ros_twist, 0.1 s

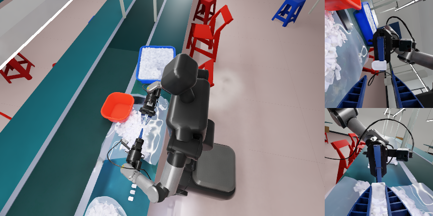R 274 -12 147, -1 100 -3, 97 1 24, 21. L 272 53 146, 0 -100 -1, -26 -1 97, 43. Camera 31 498 1203, 11 -53 -84, -98 -20 0

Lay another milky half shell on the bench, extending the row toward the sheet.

right_twist: {linear: {x: 0.003, y: 0.009, z: 0.004}, angular: {x: 0.04, y: 0.01, z: 0.03}}
right_gripper: {position: 0.016}
left_twist: {linear: {x: 0.001, y: -0.015, z: -0.001}, angular: {x: 0.00, y: 0.00, z: 0.00}}
left_gripper: {position: 0.044}
